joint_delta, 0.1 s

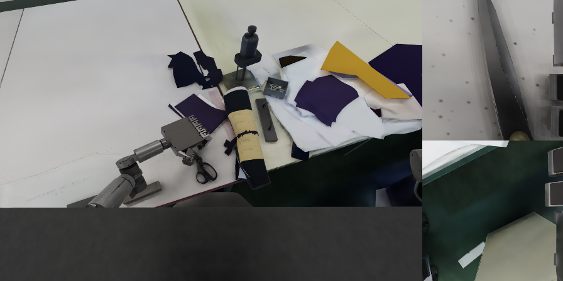R joints 158 -66 63 32 -26 -97 -101, 380 -798 264, 8 40 -91, 81 51 30, 64, tips -107 -38 151, -135 -104 151, -114 -126 153, -51 -80 41, -35 -101 41. L joints -93 -103 -94 47 -92 -47 -41, 383 91 18, -7 14 -99, 97 -22 -10, 58, tips -108 49 146, -127 108 137, -106 128 137, -47 84 40, -29 103 41. Torso joints 14. Base. Head 0 61. Camera 38 2 763, 48 1 -88, 0 -100 -1

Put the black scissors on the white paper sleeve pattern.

R500500500500500500500497t500500500i500500500m500500500r500500500l500500499 L494498492477491497524480t500506496i509489495m509489495l500500499 B500500500
